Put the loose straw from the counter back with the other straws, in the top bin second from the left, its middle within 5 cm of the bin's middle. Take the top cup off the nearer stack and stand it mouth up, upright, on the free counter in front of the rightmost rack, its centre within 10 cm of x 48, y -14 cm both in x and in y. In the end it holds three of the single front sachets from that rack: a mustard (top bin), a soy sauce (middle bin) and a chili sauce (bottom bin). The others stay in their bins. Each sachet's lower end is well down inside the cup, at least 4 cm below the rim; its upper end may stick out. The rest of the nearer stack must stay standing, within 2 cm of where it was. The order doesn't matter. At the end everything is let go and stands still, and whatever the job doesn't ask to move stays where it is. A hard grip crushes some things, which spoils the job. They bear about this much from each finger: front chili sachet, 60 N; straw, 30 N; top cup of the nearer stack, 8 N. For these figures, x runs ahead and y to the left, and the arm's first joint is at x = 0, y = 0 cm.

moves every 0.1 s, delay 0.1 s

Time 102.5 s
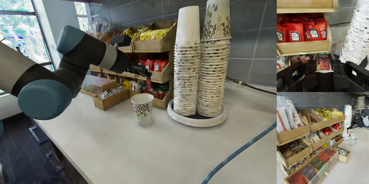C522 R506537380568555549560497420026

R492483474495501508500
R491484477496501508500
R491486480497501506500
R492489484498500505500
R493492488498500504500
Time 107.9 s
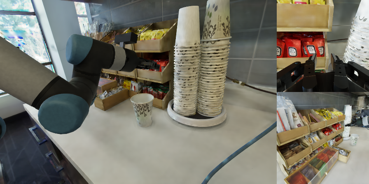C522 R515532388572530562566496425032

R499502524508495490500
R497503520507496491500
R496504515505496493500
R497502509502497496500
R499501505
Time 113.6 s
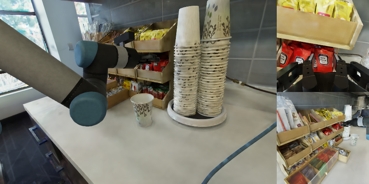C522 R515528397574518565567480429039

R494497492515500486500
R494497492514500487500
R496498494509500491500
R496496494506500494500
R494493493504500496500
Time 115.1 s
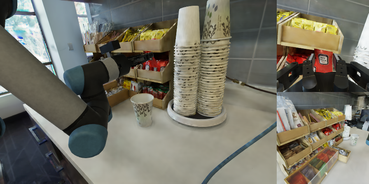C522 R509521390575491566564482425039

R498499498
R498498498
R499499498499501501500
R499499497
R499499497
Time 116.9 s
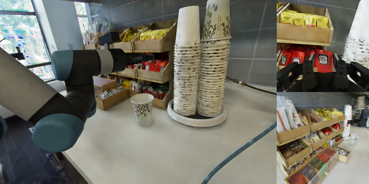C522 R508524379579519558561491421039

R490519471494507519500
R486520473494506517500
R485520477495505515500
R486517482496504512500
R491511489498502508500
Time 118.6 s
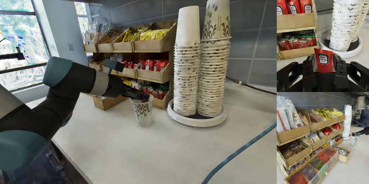C522 R502555368573550547554500416039

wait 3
R500500500500500500506
R500500500500500500506
R500500500500500500506
hold
hold
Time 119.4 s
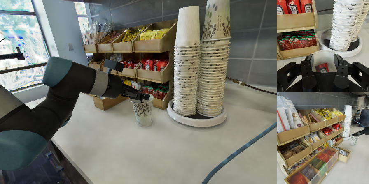C522 R501555368573550547554500416046

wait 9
R500497500
R500489499499500502500
R500478497498500503500
R498467495498500504500
R495461493497500503500
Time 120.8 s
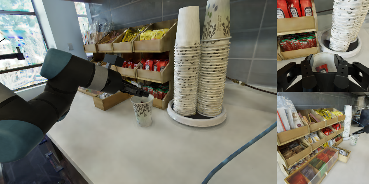C522 R501549367571553546555500416046

R491458493497500504500
R488461493497500503500
R488467494498500503500
R491478496
R497489498
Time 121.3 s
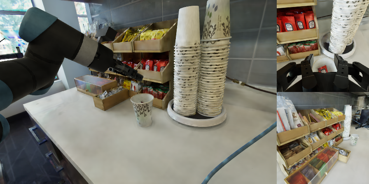C522 R496533365568559544555500416046

R500496499
R501498499
R501498499
R501498499
R501498499
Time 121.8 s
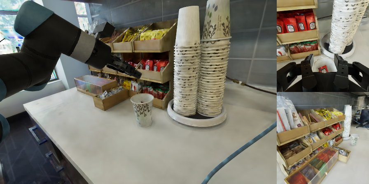C522 R496533365568559544555500416046

hold
hold
hold
hold
hold
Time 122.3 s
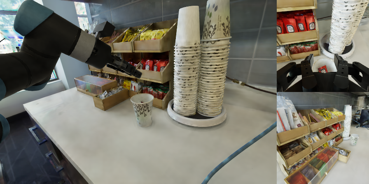C522 R496532365568559544555500416046

hold
hold
hold
hold
hold
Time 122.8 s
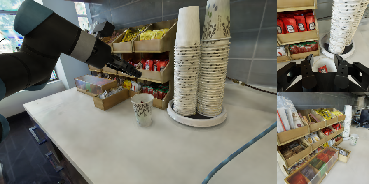C522 R496532365568559544555500416046

done
